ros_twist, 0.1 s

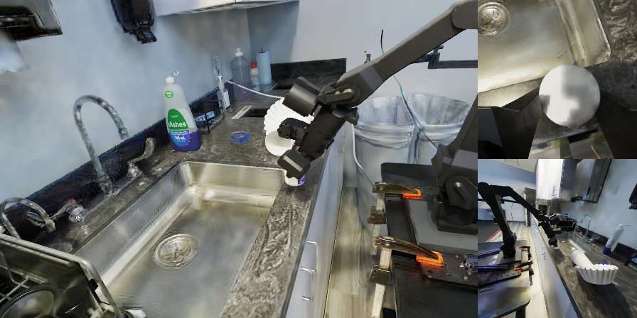R 329 -44 49, 51 -14 -85, -27 -96 0, 45. Camera 206 542 401, 37 -81 -45, -93 -35 -13

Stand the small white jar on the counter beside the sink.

twist: {linear: {x: -0.005, y: -0.010, z: -0.040}, angular: {x: 0.01, y: -0.04, z: -0.01}}
gripper: {position: 0.040}
